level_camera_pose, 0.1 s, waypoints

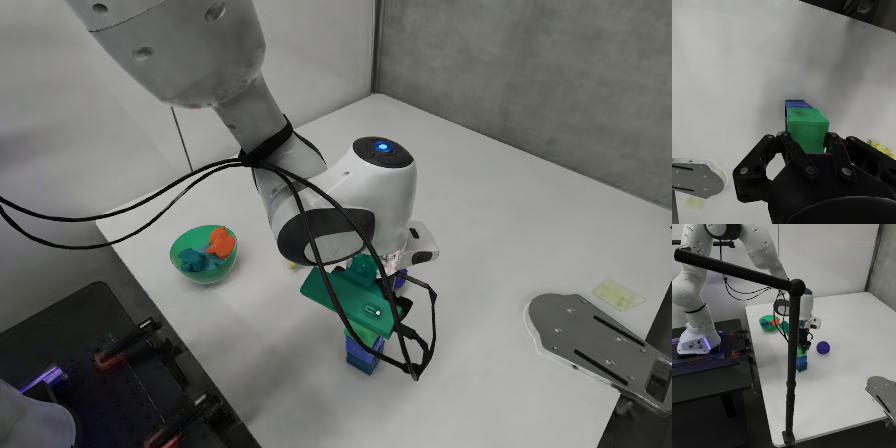R 52 560 357, 0 100 0, -85 0 53, 48. Camera 705, 0 68 73, 100 0 0
R513640339500600500415500553048

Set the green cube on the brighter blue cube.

R514643340501600502415500553008
